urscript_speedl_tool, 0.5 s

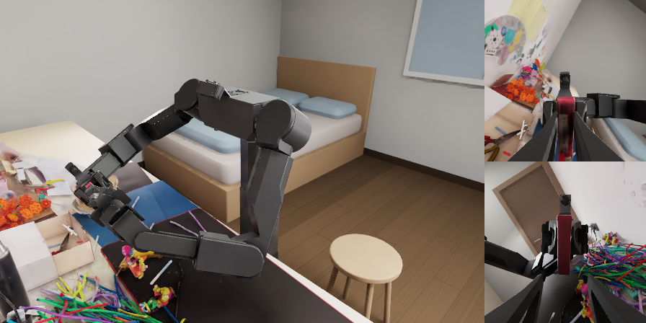R -429 504 882, 55 -21 -81, -66 50 -57, 47. L -411 462 826, -73 -21 65, 66 -50 57, 16. Camera 730, 0 41 91, 100 0 0

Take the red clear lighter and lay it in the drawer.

speedl(in_tool([-0.001, -0.001, 0.009, 0.00, 0.00, 0.00]), a=5) # right
rq_move(133) # right
speedl(in_tool([-0.002, 0.001, 0.000, 0.00, 0.00, 0.00]), a=5) # left
rq_move(255) # left
